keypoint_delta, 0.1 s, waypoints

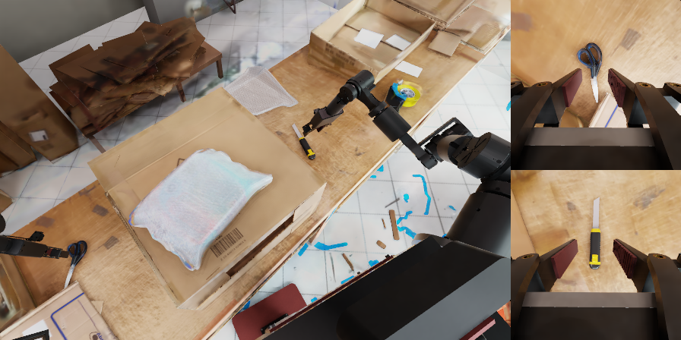R 254 975 776, -13 94 31, 92 0 39, 60. L -694 986 240, 2 99 14, 99 0 -15, 44. Camera 1110, 0 86 51, 100 0 0

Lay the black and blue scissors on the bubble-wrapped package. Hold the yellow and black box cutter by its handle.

R500510501496500496504500500 L500510500504500499496500501
